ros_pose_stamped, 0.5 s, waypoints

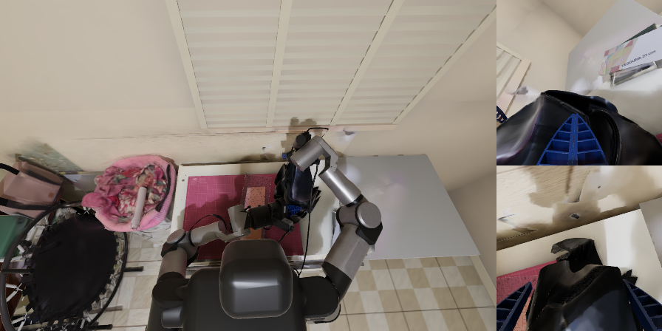R 553 -275 245, 45 -13 -88, -26 -97 0, 102. L 331 -247 209, 24 -94 -23, -68 1 -74, 0. Camera 40 -7 1115, 49 -3 -87, -4 -100 1
right_pose: {position: {x: 0.5533, y: -0.2754, z: 0.2448}, orientation: {x: 0.962, y: -0.127, z: 0.240, w: 0.034}}
right_gripper: {position: 0.1022}
left_pose: {position: {x: 0.3310, y: -0.2470, z: 0.2086}, orientation: {x: 0.363, y: -0.696, z: 0.603, w: 0.144}}
left_gripper: {position: 0.0000}

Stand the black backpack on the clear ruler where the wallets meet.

right_pose: {position: {x: 0.5531, y: -0.2744, z: 0.2426}, orientation: {x: 0.962, y: -0.126, z: 0.238, w: 0.034}}
left_pose: {position: {x: 0.3342, y: -0.2455, z: 0.2084}, orientation: {x: 0.355, y: -0.699, z: 0.604, w: 0.141}}
